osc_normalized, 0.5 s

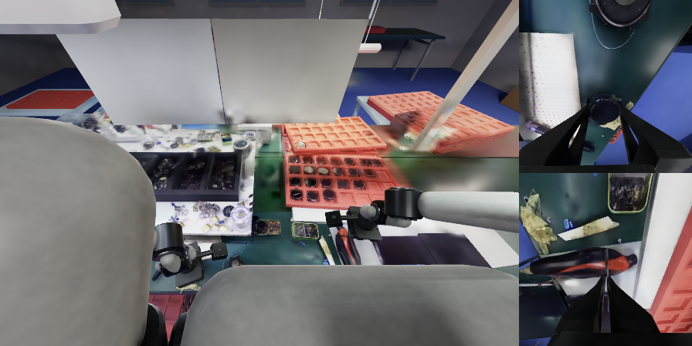R 330 -242 69, 1 1 -100, 100 -9 1, 6. L 235 256 16, -1 0 -100, -94 -35 1, 47. Base. Camera 65 60 634, 69 0 -72, 0 -100 0

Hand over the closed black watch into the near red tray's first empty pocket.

[-0.083, -0.509, 0.022, 0.011, -0.005, 0.091, 1.00, 0.000, 0.000, 0.000, 0.000, 0.000, 0.000, 0.16, 0.000, 0.000, 0.000]
